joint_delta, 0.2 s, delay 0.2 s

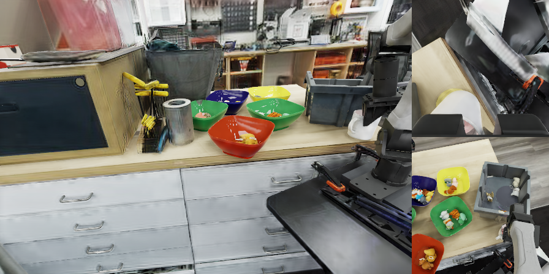R joints -46 88 57 -62 12 93, 173 -169 72, -19 -11 -98, -65 76 4, 7. Camera -182 564 386, 82 -33 -48, -41 -91 -6

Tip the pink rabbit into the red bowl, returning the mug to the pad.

R502512510514523509527
